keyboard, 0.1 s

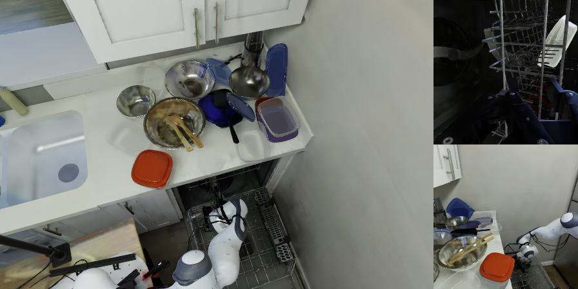R 13 1441 473, -23 49 84, -10 -87 48, 37. Camera 1187, 1 89 46, 100 -1 0

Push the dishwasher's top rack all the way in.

> d2 r4 s6 z41
